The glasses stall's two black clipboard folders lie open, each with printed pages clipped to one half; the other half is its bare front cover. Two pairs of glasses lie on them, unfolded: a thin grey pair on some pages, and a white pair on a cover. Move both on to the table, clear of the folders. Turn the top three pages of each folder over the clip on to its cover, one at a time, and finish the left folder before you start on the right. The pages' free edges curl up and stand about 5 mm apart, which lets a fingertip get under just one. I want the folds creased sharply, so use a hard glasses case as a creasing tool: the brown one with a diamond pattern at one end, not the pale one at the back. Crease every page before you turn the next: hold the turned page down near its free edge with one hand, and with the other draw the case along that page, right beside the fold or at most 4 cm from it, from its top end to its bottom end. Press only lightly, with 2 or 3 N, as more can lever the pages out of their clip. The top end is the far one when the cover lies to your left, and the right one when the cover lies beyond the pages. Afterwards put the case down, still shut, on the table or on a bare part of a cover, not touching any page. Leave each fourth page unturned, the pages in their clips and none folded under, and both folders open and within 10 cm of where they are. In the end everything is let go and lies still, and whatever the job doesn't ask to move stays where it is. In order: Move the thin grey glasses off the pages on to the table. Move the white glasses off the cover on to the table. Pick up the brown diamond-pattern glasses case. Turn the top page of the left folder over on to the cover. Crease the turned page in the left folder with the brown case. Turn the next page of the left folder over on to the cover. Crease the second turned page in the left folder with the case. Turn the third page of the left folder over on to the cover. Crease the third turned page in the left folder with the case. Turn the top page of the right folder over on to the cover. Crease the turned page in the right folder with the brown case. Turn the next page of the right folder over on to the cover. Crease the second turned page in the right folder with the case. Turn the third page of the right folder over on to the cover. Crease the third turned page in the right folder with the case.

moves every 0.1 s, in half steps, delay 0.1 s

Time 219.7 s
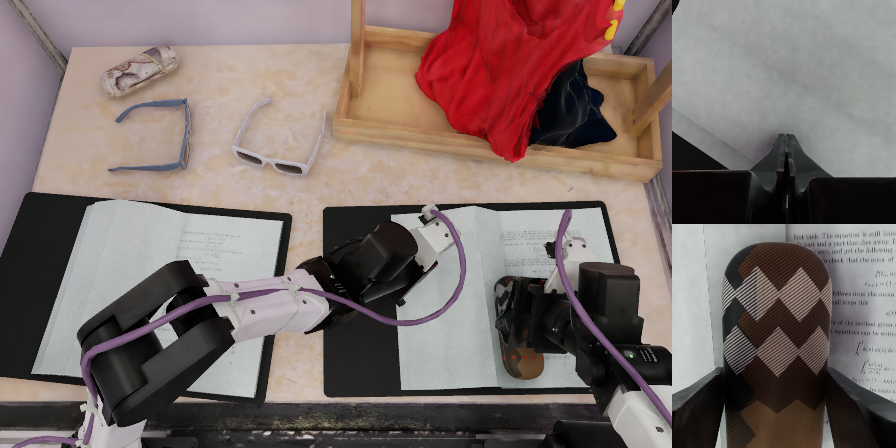C566 R561701299483581556598521499061 L526707323567560543554500416000

R473554366459490510490 L479538483491500514500
R475554362459492510490 L479538483491500514500
R476552377463494510490 L479538483491500514500
R478554385463494510490 L479536483491500514500
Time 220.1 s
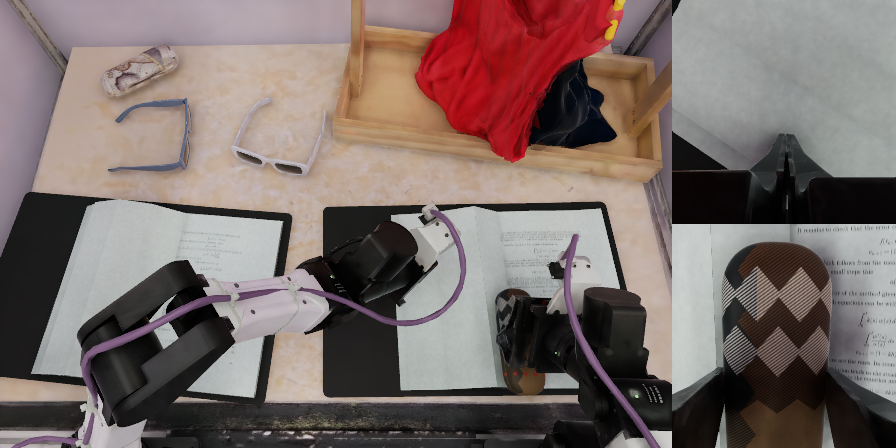C566 R560701293483578560598521500061 L526707322567560543554500416000

R480560395459494510490 L479536483491500514500
R481560407455494510490 L479536483491500514500
R481556413453494512490 L479536483491500514500
R481552413453494512490 L479536483491500514500
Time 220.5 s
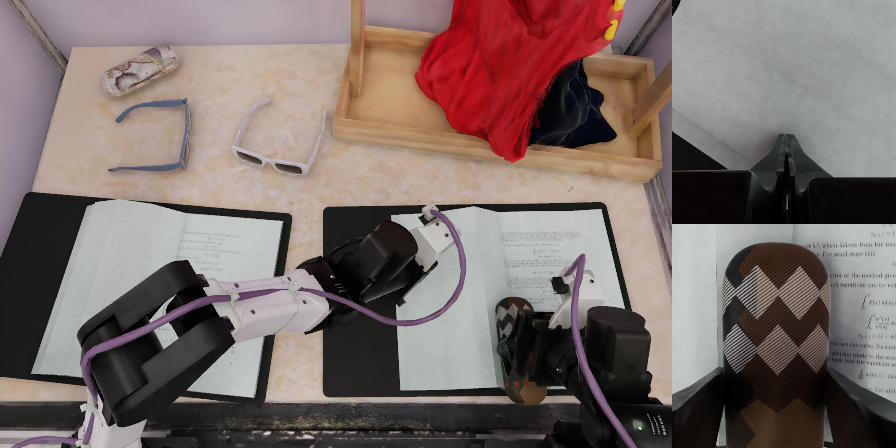C566 R560701290483575563598521501061 L526707322567560543554500416000

R479538413453492512490 L479538483491500514500
R478524415453492510490 L479536483491500514500
R478524415453492510490 L479538483491500514500
R480528421457492510490 L479536483491500514500
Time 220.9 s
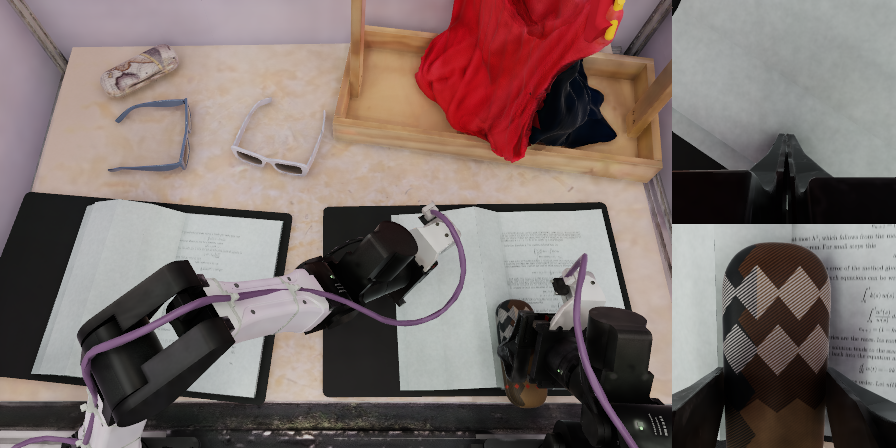C566 R560701287482578560598522500061 L526707322567560543554500416000

R482528431464494508490 L479536483491500514500
R481530437466494508490 L479538483491500514500
R500500500500500500490 L479538483491500514500
L479536483491500514500
R498502496 L479536483491500514500
